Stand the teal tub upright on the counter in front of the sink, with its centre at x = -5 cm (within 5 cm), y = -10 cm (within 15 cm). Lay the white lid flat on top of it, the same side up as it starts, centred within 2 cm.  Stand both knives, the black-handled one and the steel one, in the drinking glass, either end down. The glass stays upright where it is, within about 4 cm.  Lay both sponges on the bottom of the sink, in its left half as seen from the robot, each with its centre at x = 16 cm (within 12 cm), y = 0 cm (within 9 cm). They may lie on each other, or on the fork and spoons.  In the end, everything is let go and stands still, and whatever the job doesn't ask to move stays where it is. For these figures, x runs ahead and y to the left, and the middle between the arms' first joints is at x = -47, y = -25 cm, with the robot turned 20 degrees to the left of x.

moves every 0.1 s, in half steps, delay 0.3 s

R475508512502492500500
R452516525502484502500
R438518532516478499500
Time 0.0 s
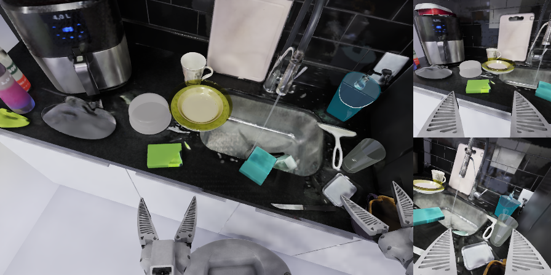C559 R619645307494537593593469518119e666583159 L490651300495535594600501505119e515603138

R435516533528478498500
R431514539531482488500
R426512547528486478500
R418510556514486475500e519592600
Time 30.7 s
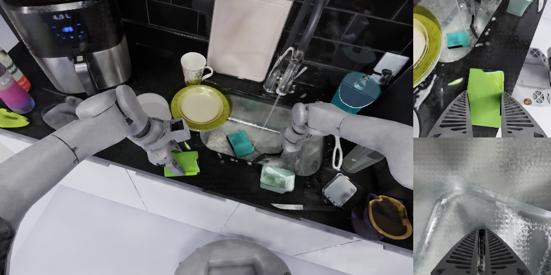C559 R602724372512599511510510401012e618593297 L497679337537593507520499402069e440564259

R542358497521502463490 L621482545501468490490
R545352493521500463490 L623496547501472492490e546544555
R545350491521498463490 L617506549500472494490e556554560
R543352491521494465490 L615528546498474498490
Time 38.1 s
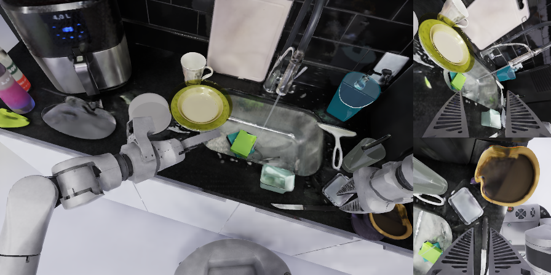C559 R611663303504600509501508400031e667535268 L514645341572543554556418489093e435604217

R498506500
hold
hold
hold
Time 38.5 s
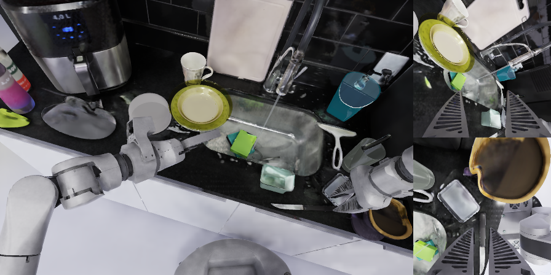C559 R610667303494600501497501400031e672540265 L514645341572543554556418489093e435604217

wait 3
R498528498
R498556496
R498560494
R498552496e503542518
R498538500e503538512
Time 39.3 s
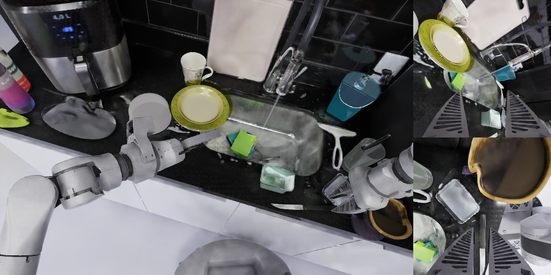C559 R609671303494600501496501400031e672542266 L514645341572543554556418489093e435604217

R502532496
R502516500500502500496
R502506502
R500500502500500500470
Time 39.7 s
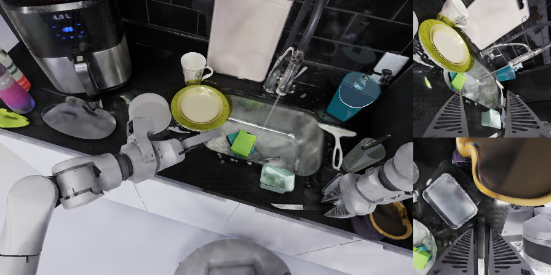C559 R609680303493600500497500400031e671548269 L514645341572543554556418489093e435604217

R500500502500500500473
R500500502500500500487
R500500502500500500487
R500500500500500500487
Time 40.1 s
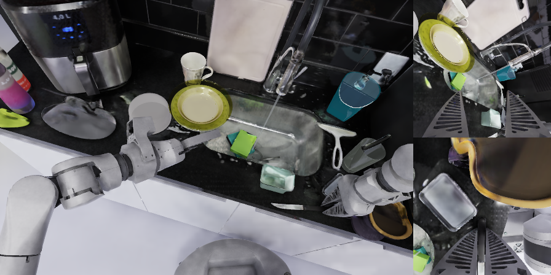C559 R609681303494600500496500400014e671549270 L514645341572543554556418489093e435604217

hold
R504470502500498496490
R510440507503496490490
R527406520506484468490
R542386531510472449490
R559380542512468439490
R569378549513472437490
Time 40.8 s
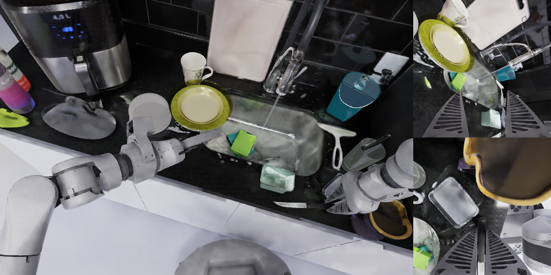C559 R610673304499600501499501400014e668543271 L514645341572543554556418489093e435604217

R570376559512478443490
R567376567514482447490
R567378569516488449490e376414463
R569380571516492451490e377424455
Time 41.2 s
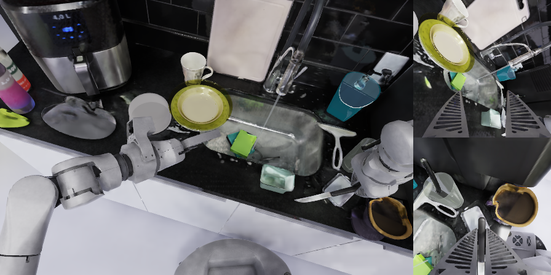C559 R621650312537592511520504402014e644523279 L514645341572543554556418489093e435604217

R565380577515492453490
R565382577515492455490
R568394579513490459490
R572404583513490461490e431488477
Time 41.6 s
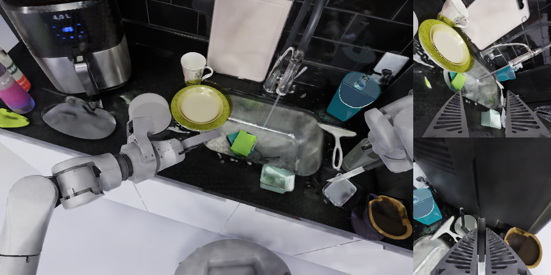C559 R634626325565573523530504405014e622508273 L514645341572543554556418489093e435604217

R565438575506492468490e444504496
R551464572502490474490
R529506540496494478490
R511532515492500477490
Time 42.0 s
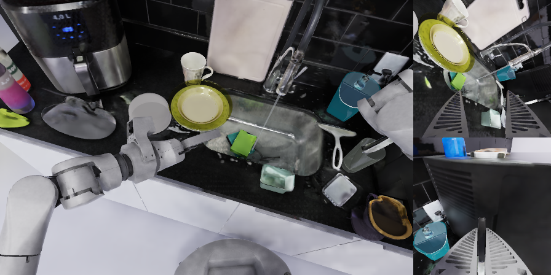C559 R649607341580550533537502407014e608506270 L514645341572543554556418489093e435604217

R506524502495502486490
R504510500
R506498500
R506496500
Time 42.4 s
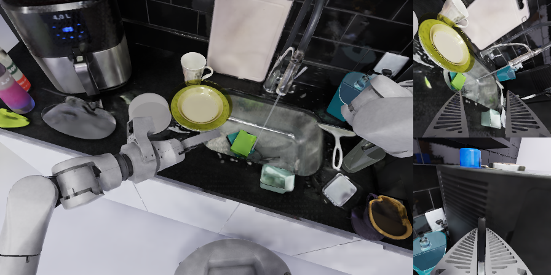C559 R654608349586538534540494408014e601511275 L514645341572543554556418489093e435604217

R504496500
R504496500
R504498500
hold
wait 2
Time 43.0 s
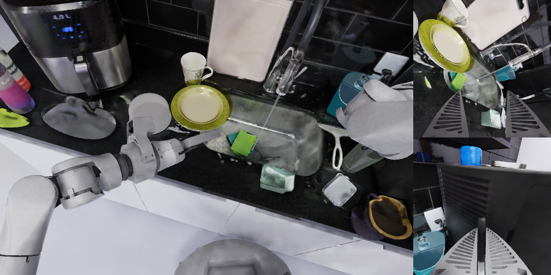C559 R654608349586537534539493408014e599513276 L514645341572543554556418489093e435604217

hold
R498524494
R495548490
R487570487
R483578487
R483578487
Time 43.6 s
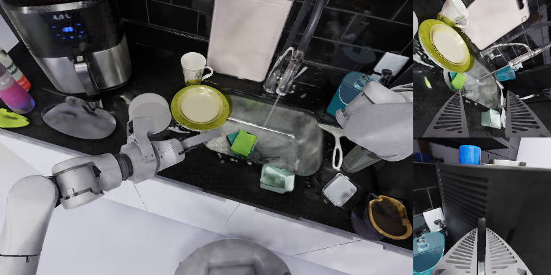C559 R654610349587537534539494408014e599515278 L514645341572543554556418489093e435604217

R483576487
R485566489
R487556491
R488542493
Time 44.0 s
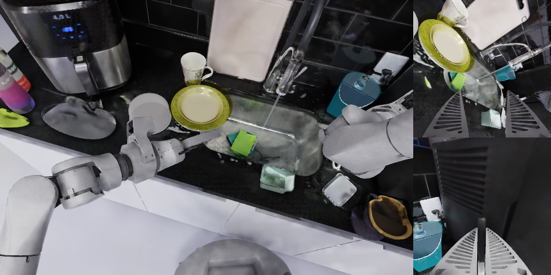C559 R652624346587536534539494408014e598525285 L514645341572543554556418489093e435604217

R490534493
R492520495498500502519
R494510498498500502519
R494504500498500500516
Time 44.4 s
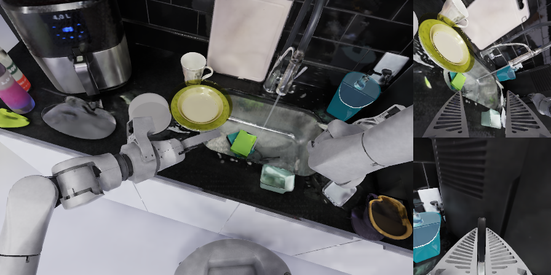C559 R651633345587536534539494408014e597534290 L514645341572543554556418489093e435604217

R494504498
R496504500
hold
hold
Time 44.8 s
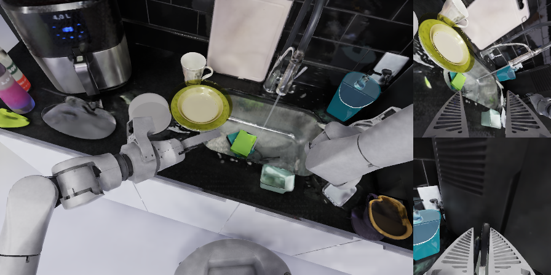C559 R650635345587537534539493408030e596535291 L514645341572543554556418489093e435604217

hold
hold
R475486490500502504500
R449472478502502506500
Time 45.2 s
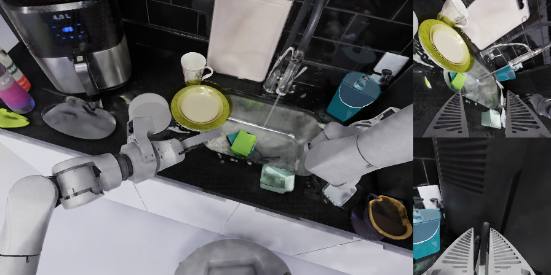C559 R650635345587537534539493408030e596535290 L514645341572543554556418489093e435604217

R438468469506510523500
R440470464507520539500
R457480461508532555500e579408460
R465498455507536567500e609412456
R465510457509536571511
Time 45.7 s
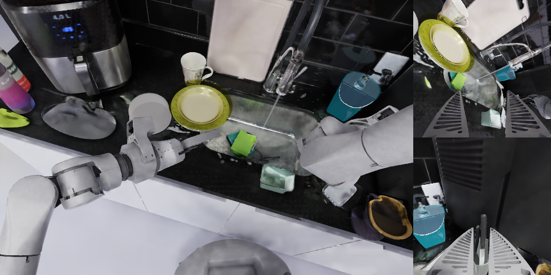C559 R639632340583546530535498406030e597528287 L514645341572543554556418489093e435604217

R468518450507538571511
R467532435505542569528
R463542425503544566523e653498441
R471554430504552556534e626518453
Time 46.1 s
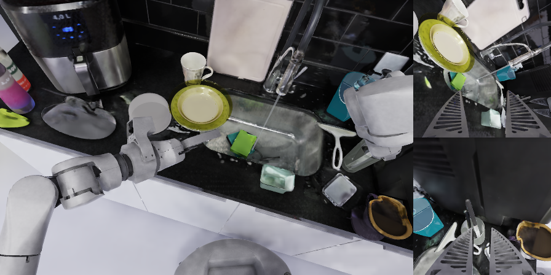C559 R632634330561578514508512401038e619514279 L514645341572543554556418489093e435604217

R474560442507556547524
R488568469507564537534
R497572492506570530524
R507572517506566525525
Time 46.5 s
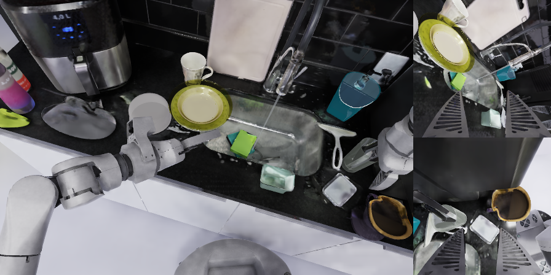C559 R626644315525597502469510406077e647515270 L514645341572543554556418489093e435604217

R512574525507560521516e566584497
R509572521503536514508e558592504
R504572506497514510500
R502544500498504506500
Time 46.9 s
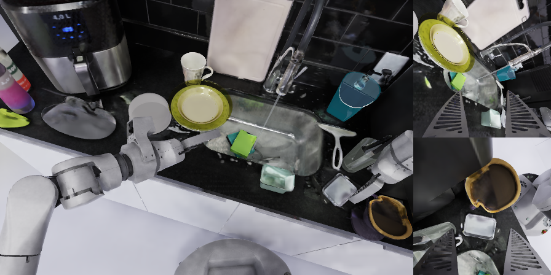C559 R627658315506600501428505431115e661526267 L514645341572543554556418489093e435604217

R498516498e508522503
Re504512500
hold
hold
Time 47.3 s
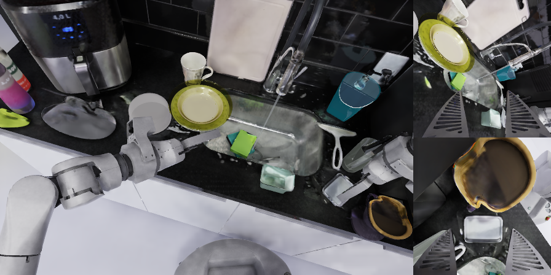C559 R628669317500600501421500439119e668537268 L514645341572543554556418489093e435604217

hold
R498524502
R492550503500498498500
R492556501
R496550498e507552515
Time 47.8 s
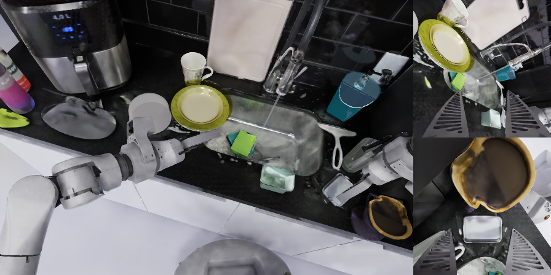C559 R628670317499600501420500439119e669539268 L514645341572543554556418489093e435604217

R498536498e514552507
R503532488
R500518494498500500494
R500506500498500500494
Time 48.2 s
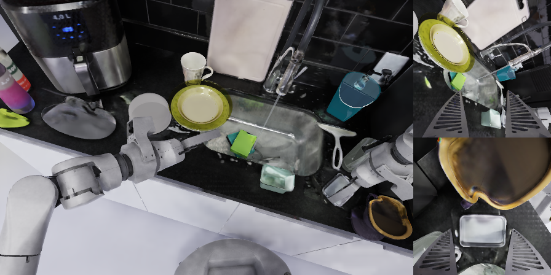C559 R626679318500600502421501438119e669545272 L514645341572543554556418489093e435604217

R498500502500500500471
R498500500500500500475e508516495
R498500498500500500488e508516495
R503504492498502500488
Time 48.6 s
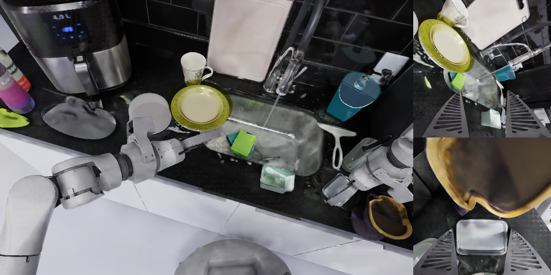C559 R627682317500600500421500439107e669549272 L514645341572543554556418489093e435604217

R502500498500500500488
hold
hold
hold
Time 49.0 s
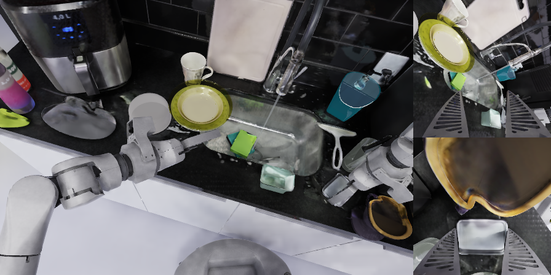C559 R627682317501600500421500439101e670550272 L514645341572543554556418489093e435604217

hold
R486484495500504500490
R473470490500508500490
R456460493506522502490
R446454500512532505490
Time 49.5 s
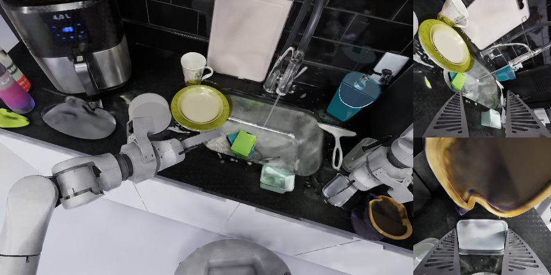C559 R626682317500600500421500439101e670550272 L514645341572543554556418489093e435604217

R425446507518540507490e518494473
R407438513521546510490e514498479
R391436516515546509490
R384434520509542509490
